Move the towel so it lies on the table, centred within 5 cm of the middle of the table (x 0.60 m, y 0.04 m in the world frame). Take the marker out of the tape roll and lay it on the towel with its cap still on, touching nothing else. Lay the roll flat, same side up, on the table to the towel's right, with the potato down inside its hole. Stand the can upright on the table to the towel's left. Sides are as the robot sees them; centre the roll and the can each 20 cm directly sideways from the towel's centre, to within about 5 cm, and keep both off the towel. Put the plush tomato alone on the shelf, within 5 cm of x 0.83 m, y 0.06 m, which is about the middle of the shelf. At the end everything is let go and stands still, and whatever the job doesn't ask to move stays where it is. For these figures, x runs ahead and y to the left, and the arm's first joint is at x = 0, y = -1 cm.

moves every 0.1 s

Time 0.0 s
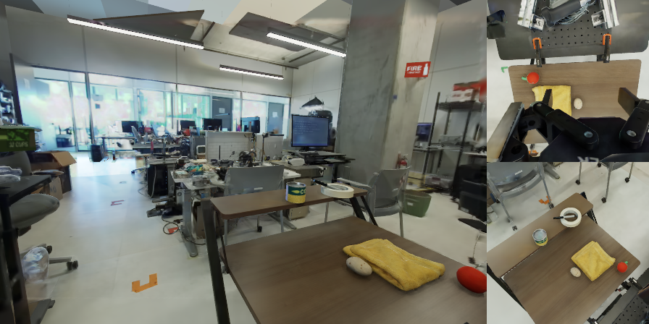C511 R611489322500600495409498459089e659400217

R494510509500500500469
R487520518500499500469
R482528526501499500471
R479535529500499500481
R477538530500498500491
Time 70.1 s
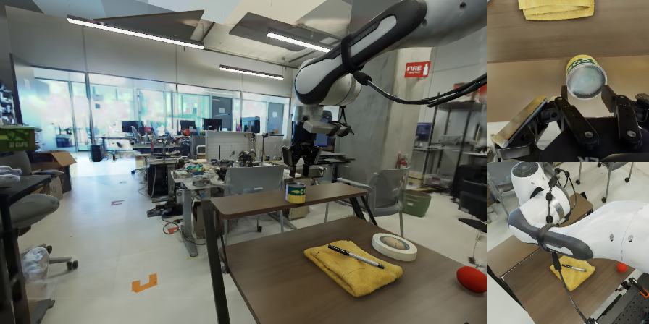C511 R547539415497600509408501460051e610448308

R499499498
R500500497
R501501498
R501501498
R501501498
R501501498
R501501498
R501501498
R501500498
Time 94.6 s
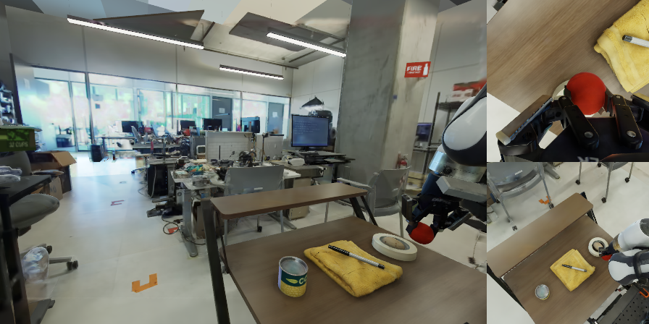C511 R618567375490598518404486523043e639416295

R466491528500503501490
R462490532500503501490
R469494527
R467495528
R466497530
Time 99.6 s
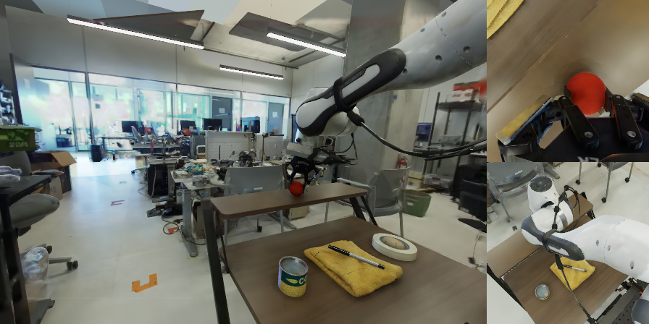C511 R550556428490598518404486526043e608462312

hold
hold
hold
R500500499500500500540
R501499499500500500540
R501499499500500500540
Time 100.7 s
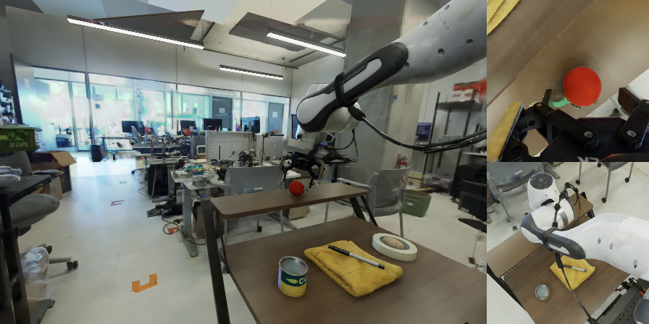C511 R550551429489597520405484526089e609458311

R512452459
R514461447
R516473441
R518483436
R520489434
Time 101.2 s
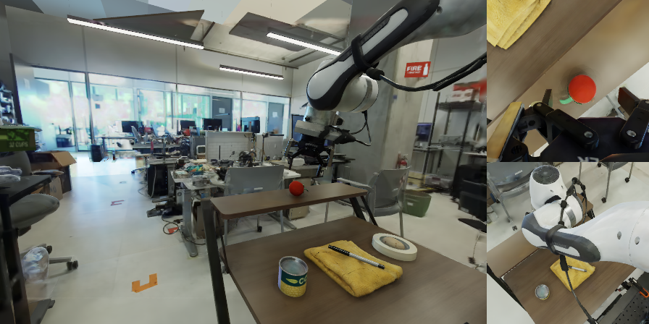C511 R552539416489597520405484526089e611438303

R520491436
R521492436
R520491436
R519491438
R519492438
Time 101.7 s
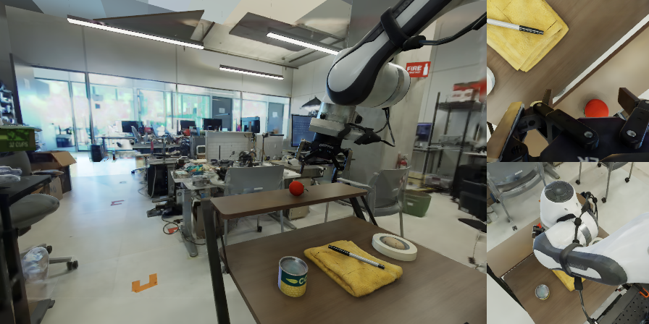C511 R556538398489598518405484526089e614423292

R518492440
R517493444
R514493456
R512494462
R510495469
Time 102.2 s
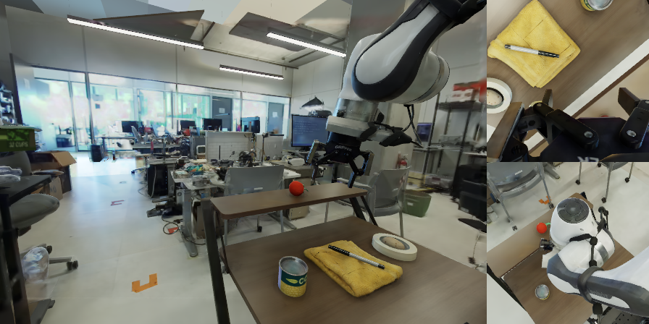C511 R560538382489598518405485527089e618414284

R509497472
R507497476
R506497479
R505496482
R504495485
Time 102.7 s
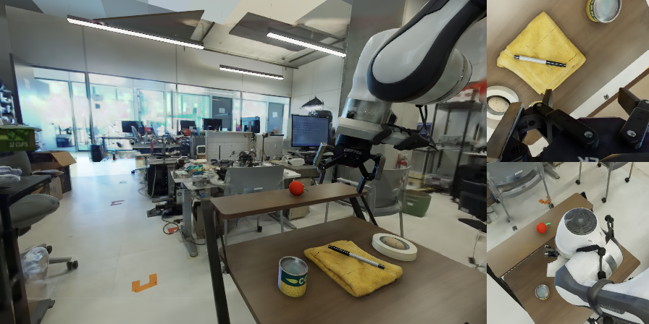C511 R562539375490598518405485527089e620411280

R504495486
R503495486
R503495488
R502495490
R501495493
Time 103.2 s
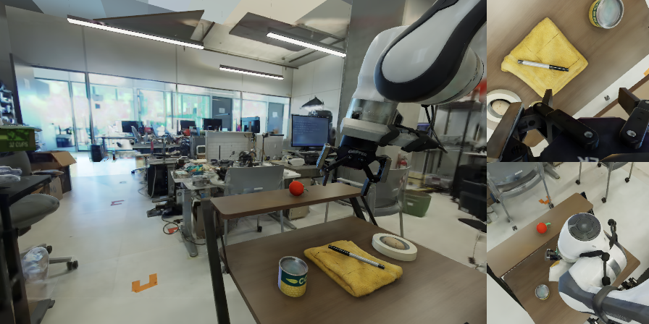C511 R563539372490598518405485527089e621410279

R501494496
R501494497
R501494497
R500494497
R500495497
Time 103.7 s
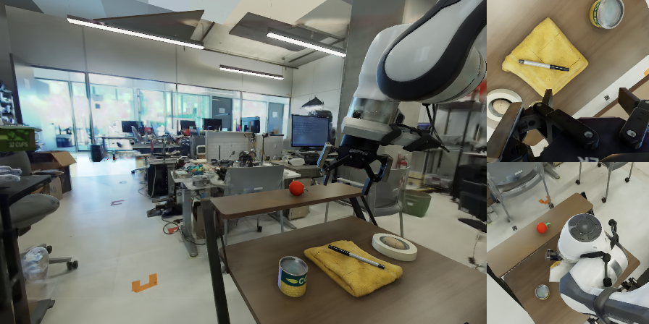C511 R563539372490598518405485526089e621409278

R500496497
R501498499
R501500500
hold
hold
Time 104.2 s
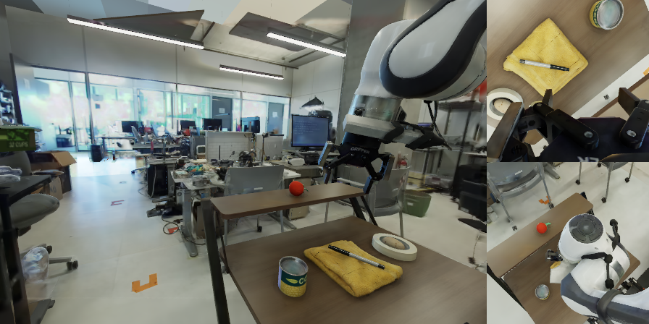C511 R564538371490598519405485526089e622409277

hold
hold
hold
hold
hold
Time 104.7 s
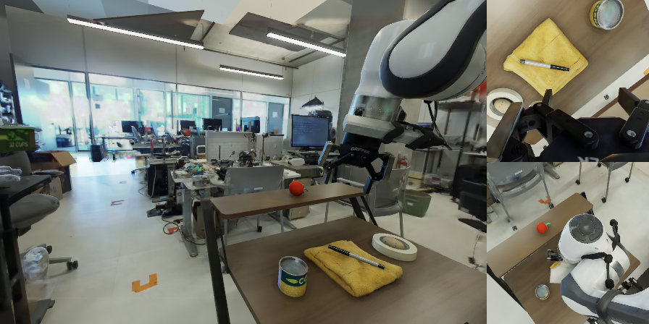C511 R564538371490598519405485526089e622409277

hold
hold
hold
hold
hold
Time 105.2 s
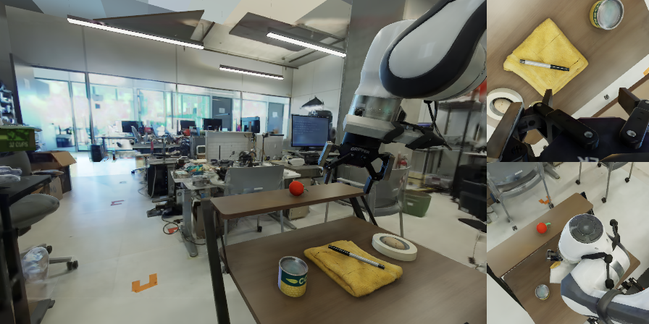C511 R564538371490598519405485526089e622409277

done
